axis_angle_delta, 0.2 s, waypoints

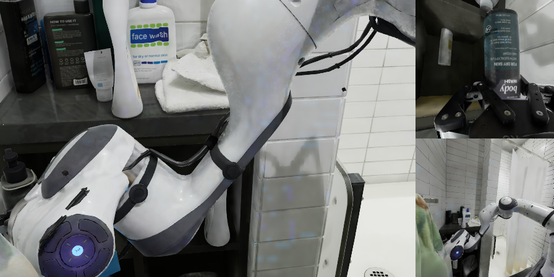R 595 573 161, 87 23 -44, -27 96 -2, 59. Camera -39 474 599, 84 -28 -47, -31 -95 0

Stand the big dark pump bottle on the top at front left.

position: -0.2 -0.3 7.9; rotation: 0.36 0.22 0.91 2.7; gripper: 1.9
